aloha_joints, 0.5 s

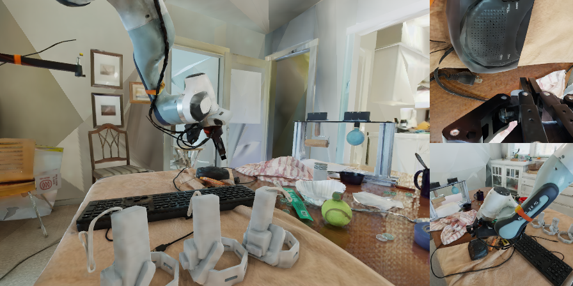R joints 19 43 -3 -98 -5 173 54, 769 229 102, 52 13 -84, 43 82 39, 2. Camera 178 -395 233, 66 75 -9, 75 -66 3
[0.334, 0.748, -0.061, -1.708, -0.088, 3.016, 0.941, 0.02]

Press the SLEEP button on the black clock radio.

[0.391, 0.433, -0.105, -1.983, -0.108, 2.932, 0.969, 0.81]
